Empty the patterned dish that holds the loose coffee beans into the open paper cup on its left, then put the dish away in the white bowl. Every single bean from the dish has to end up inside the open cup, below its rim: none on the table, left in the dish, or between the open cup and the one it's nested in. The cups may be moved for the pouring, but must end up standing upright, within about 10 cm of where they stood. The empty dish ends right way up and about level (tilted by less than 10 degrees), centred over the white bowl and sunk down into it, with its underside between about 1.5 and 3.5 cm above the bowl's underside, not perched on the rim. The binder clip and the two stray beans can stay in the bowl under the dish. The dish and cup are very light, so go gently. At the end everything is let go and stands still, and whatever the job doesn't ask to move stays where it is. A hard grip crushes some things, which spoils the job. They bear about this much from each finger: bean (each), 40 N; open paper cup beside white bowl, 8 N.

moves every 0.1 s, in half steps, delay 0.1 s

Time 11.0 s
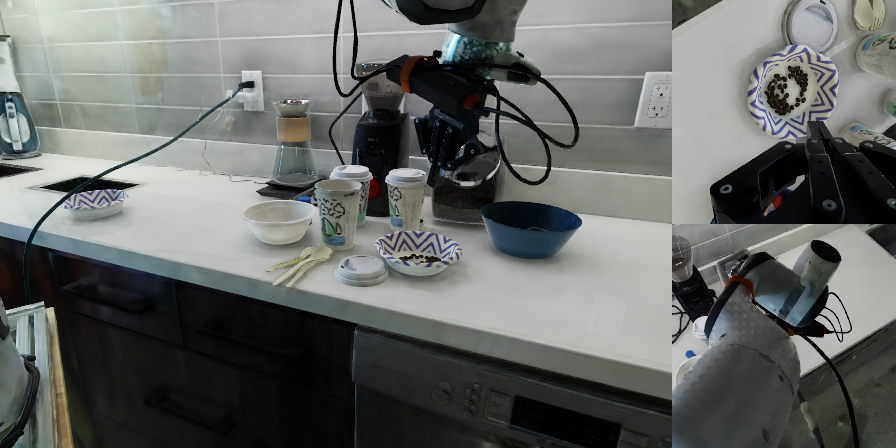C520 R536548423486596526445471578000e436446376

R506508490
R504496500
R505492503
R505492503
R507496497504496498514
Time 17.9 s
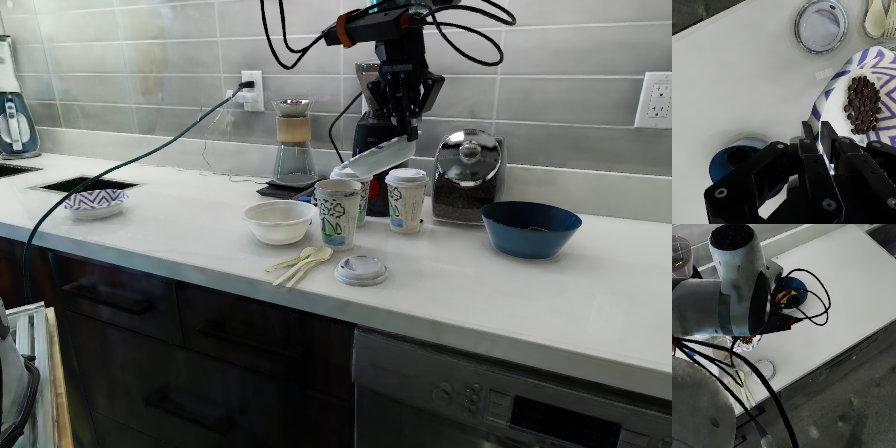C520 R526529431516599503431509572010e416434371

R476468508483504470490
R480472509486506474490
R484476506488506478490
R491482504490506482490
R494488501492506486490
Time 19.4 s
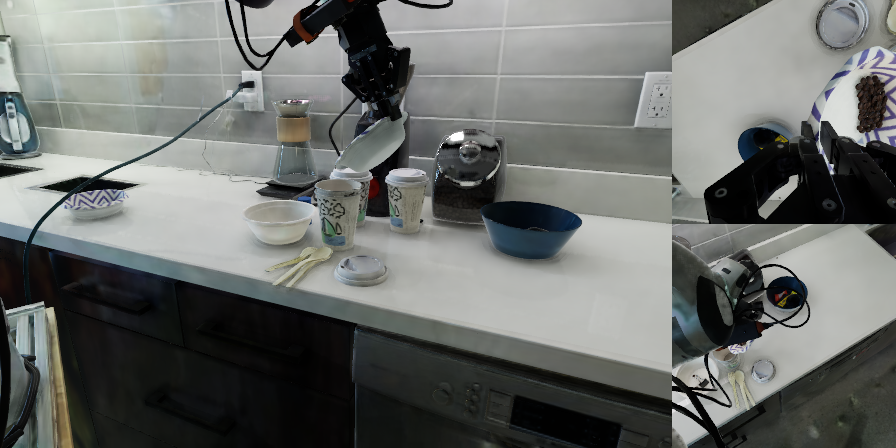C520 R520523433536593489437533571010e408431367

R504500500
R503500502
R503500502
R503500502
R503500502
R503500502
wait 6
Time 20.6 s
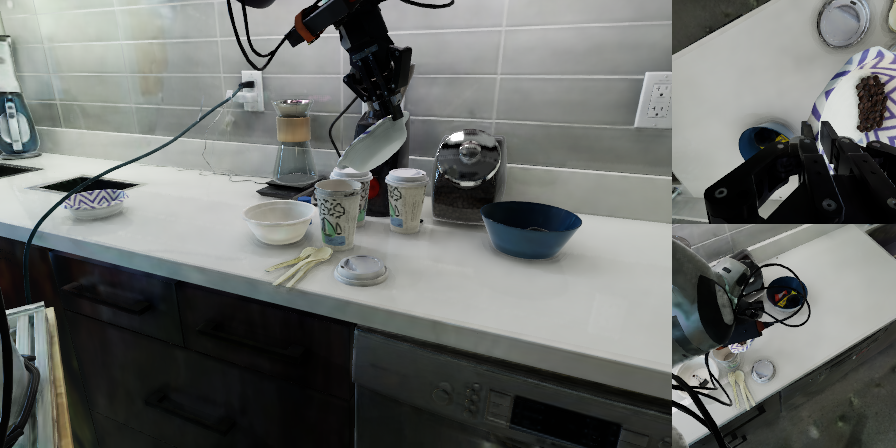C520 R521523433536593489437533571010e408431367

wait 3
R497500501498500499490
R494498501496500495490
R491498504494500491490
R483498508491502487490
R472504511489502484490
R462508511487502480490
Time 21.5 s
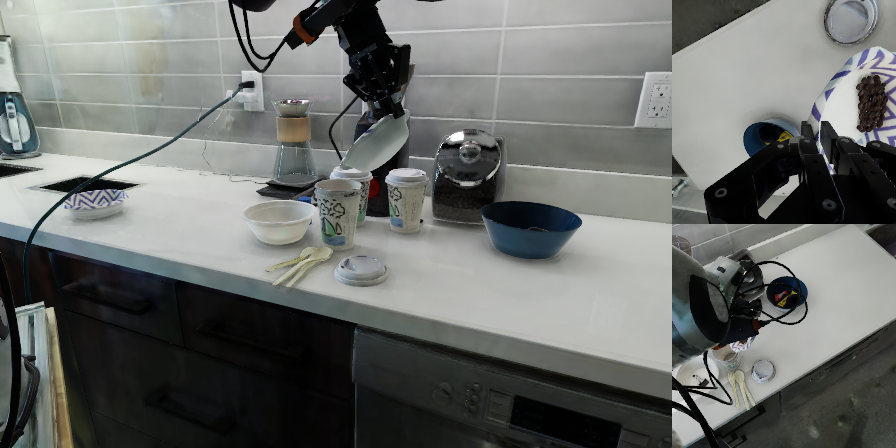C520 R521522434541590486438538569010e408432368

R456510510485502479490
R452510508486502477490
R454508502486502477490
R456506498487502480490
R460502496488502481490
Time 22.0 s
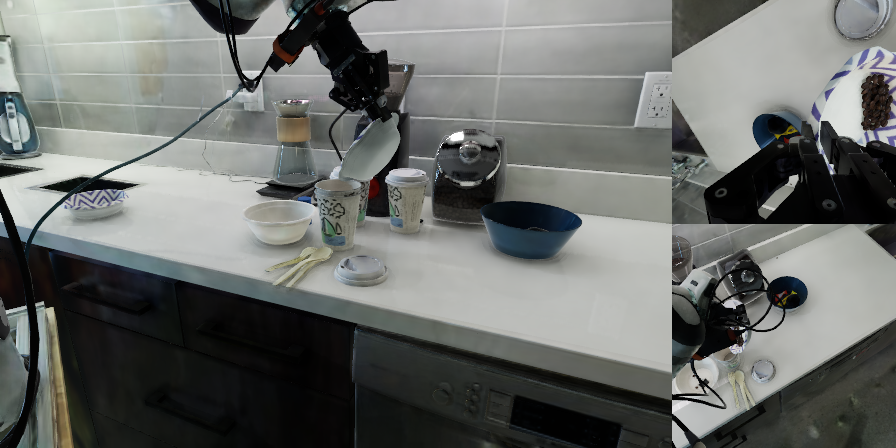C520 R517524439554582479445553564010e406432369

R463498495487504483490
R467494493489504484490
R467492493489504484490
R471492493491502485490
R472492492491502487490
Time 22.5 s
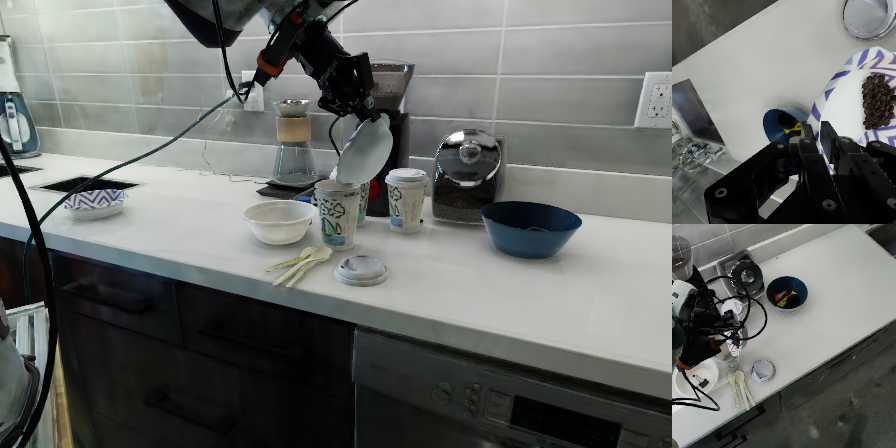C520 R513524441562573473451563560010e405432370

R474492493491504487490
R475492491493504489490
R477494492493504489490
R477496492492502490490
R477496492492502490490
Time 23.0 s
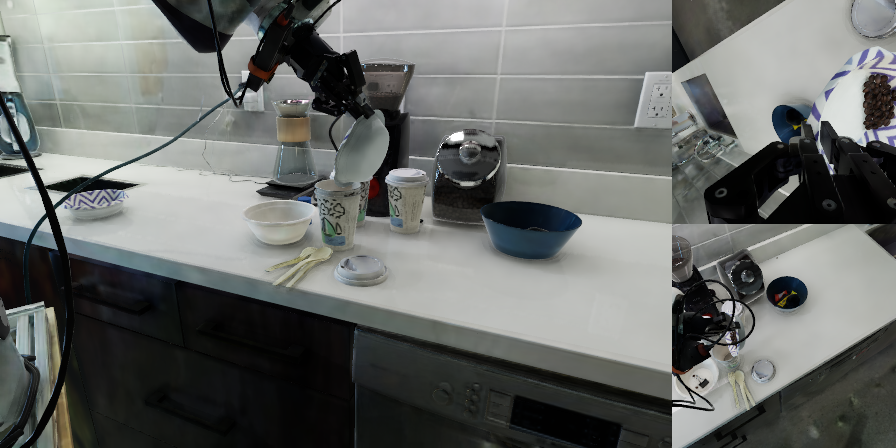C520 R511523442567568470456569557010e404432371

R477496495492502490490
R477496495491502487490
R477498495491504487490
R477500495491504487490
R479500496492504490490
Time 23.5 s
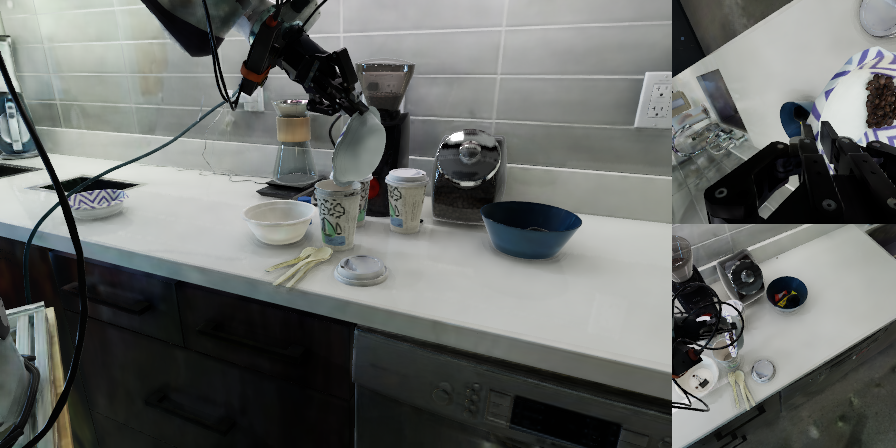C520 R509522443572562468460574554010e404432372

R481500497492502490490
R481500497492502490490
R481500497491502487490
R481500497491502487490
R479500499491502487490
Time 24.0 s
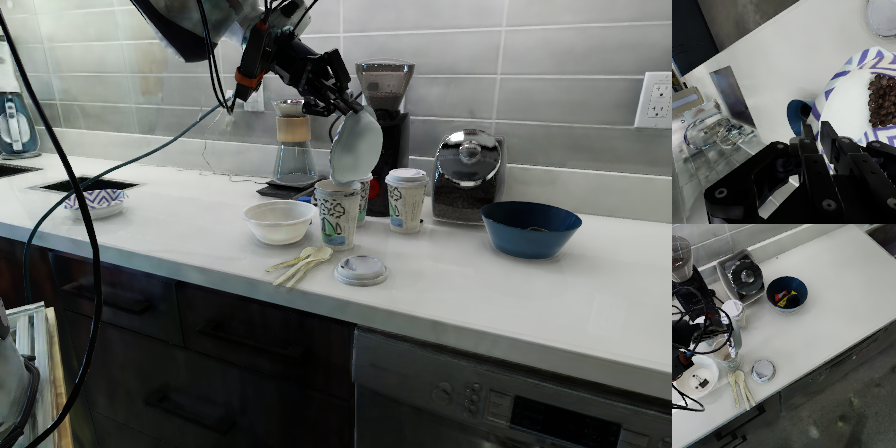C520 R507522444575556465465579551010e404432374

R481500497493502489490
R481500497493504489490
R481500497491504487490
R481500497491502487490
R479500499491502487490
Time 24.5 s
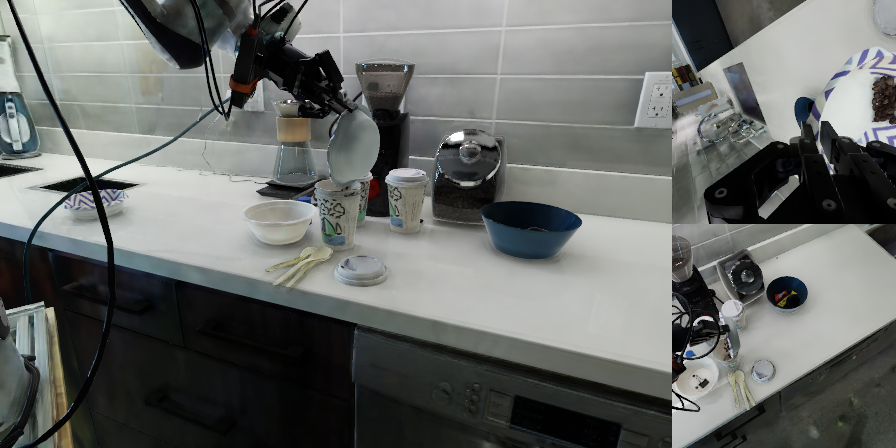C520 R504521445578550463470583548010e404433376

R479500499491502487490
R479500499490502486490
R477500502488502485490
R476500504489502484490
R475502506487502483490
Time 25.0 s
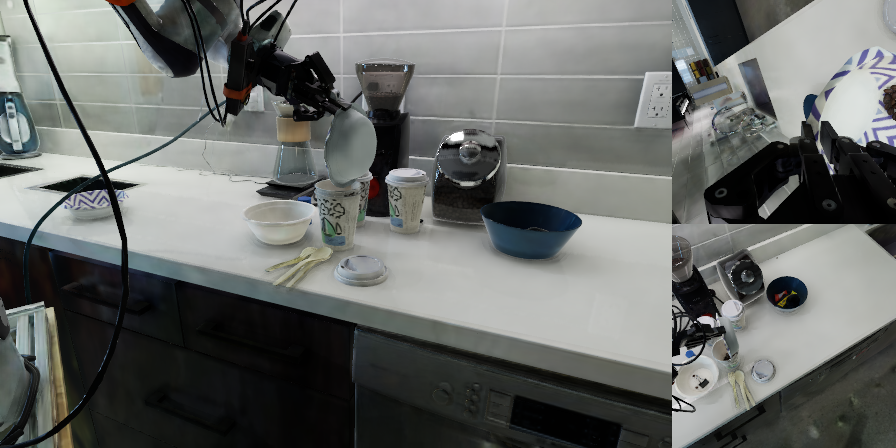C520 R502521446582542461476587543010e404433379

R477502507487502483490
R480502506489502484490
R481504507491504485490
R482502505491504485490
R485502505491502487490
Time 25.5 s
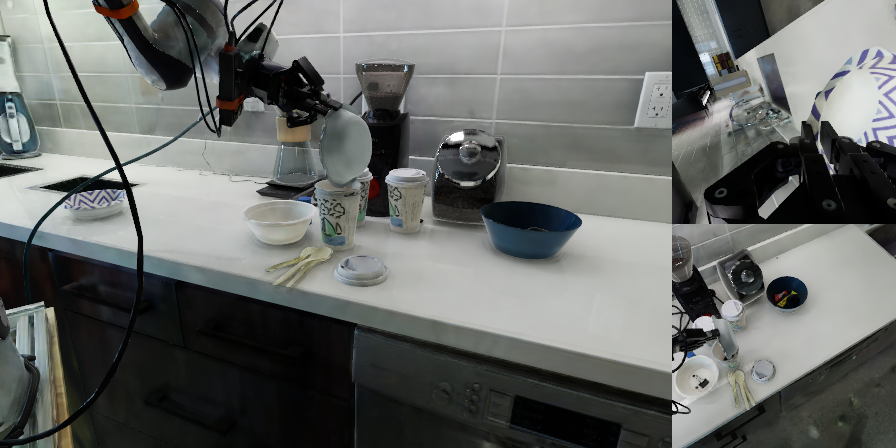C520 R498521448585532458484591537010e404435383

R486502503493502489490
R487502501495502490490
R489500498495502492490
R492500497496502495490
R493500496
